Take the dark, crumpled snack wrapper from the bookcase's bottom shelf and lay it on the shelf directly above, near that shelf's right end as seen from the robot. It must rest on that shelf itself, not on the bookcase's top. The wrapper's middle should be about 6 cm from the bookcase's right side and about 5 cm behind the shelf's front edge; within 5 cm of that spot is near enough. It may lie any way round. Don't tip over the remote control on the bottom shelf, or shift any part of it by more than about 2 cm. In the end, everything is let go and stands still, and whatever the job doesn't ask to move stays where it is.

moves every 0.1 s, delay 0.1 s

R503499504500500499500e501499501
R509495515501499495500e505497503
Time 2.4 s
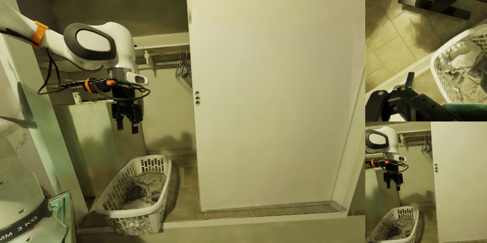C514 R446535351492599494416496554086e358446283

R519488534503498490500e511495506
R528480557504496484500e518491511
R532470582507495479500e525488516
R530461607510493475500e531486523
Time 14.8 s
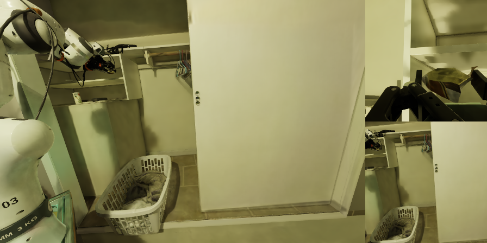C514 R359448515519548586402500521067e376449349

R497508536
R496506531
R495504526
R494502519
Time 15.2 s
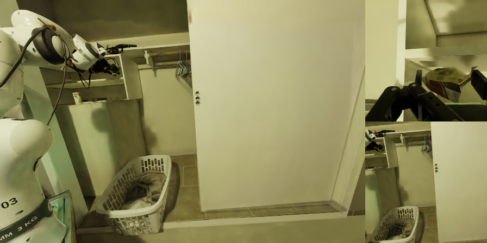C514 R360451523519548586402500521067e375454357

R494503515
R494504512
R494505511
R494506510499497500490
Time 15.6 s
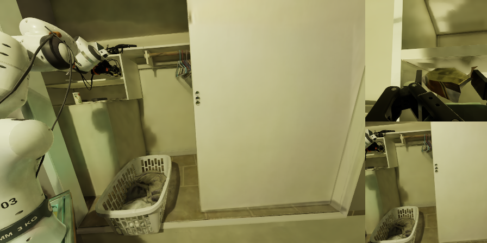C514 R360452526519548586402500522067e374457361

R494507510499497500490
R493506509499497500490
R493504507499497500490
R493501505499497500490
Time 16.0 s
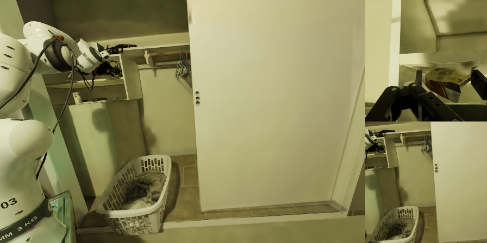C514 R361454528519548586402500522067e374459363

R493500504499497500490
R493500503499497500490
R494500502
R495501501
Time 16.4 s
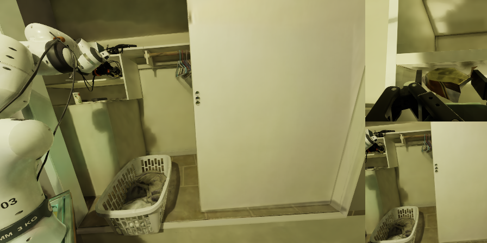C514 R360454529518548586402500520067e374460364

R496501501
R497501500
hold
hold
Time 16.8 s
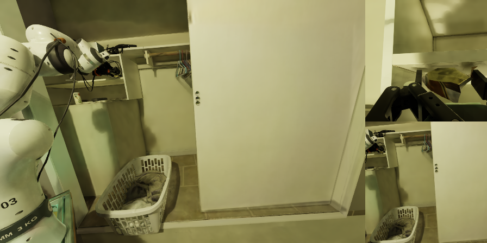C514 R359454530517549586402500519067e374461365

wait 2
R502500499
R502500499
R502500499
hold
R501500499500500500519
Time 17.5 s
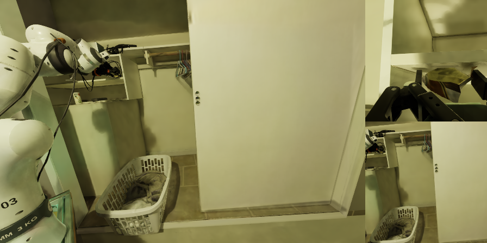C514 R359454530517549586402500519067e373461365

R500500499500500500519
R500500499500500500519
R500500499500500500513
hold
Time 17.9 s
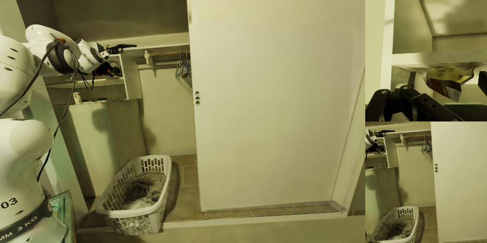C514 R359454530517549586402500519086e373461365

hold
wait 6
R498493489
R496487478
R493475462
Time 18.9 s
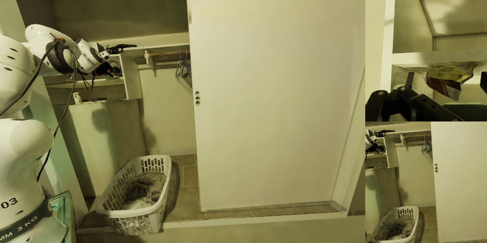C514 R359454529517549586402500519086e373460364

R492465449
R493459441
R495458437
R498474452
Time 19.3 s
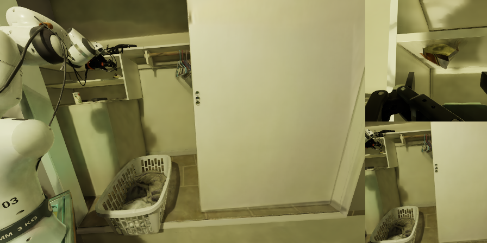C514 R356442517515548587402499517086e374452354

R500490470
R500503486
R500509497
R499508501
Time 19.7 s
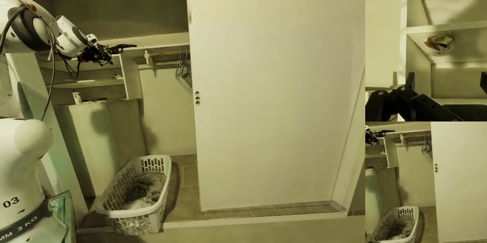C514 R356435507515549586402499518086e375447345

R499504502
hold
R499498501
R499497501
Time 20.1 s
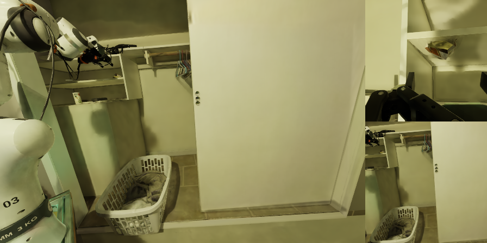C514 R355437507517549586402500519086e375447345

R500498501
R501498501
R501499501
R502499501
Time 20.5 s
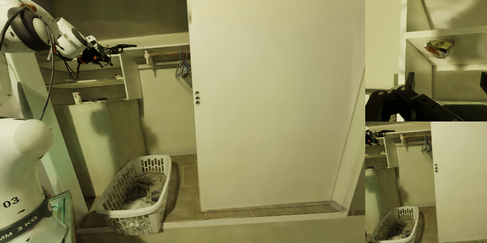C514 R355437507517549586402500519086e375447345

R501499501
hold
hold
hold
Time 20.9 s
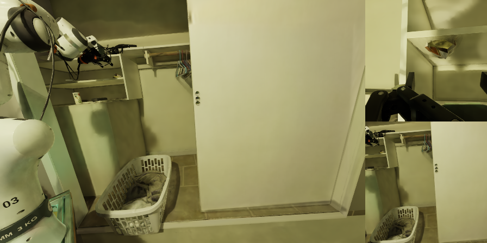C514 R356437507517549586402500519086e375447345

hold
hold
hold
hold
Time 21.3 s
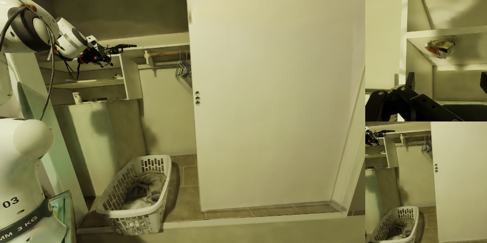C514 R355437507517549586402500519086e375447345

hold
hold
hold
hold
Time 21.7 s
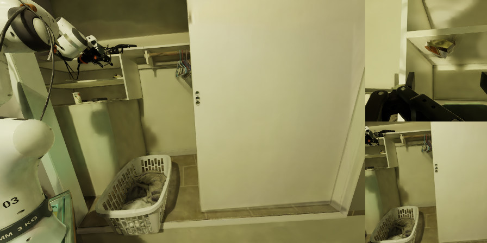C514 R355437507517549586402500519086e375447345

hold
hold
hold
hold
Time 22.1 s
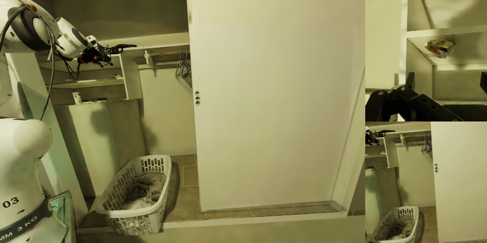C514 R355437507517549586402500519086e375447345

done
